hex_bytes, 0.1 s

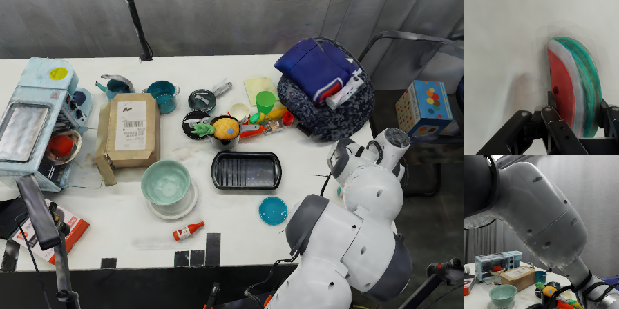R 442 1105 441, 0 100 0, -21 0 98, 42. Camera 1136, 0 89 45, 100 0 0

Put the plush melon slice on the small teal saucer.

89F7F37167FD80275EFAF
